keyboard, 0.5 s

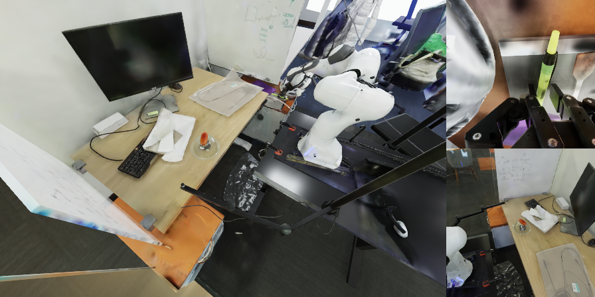R 510 931 1233, -39 89 23, -51 1 -86, 27. Camera 801, 0 82 57, 100 0 0

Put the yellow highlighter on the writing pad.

> r5 w1 x1
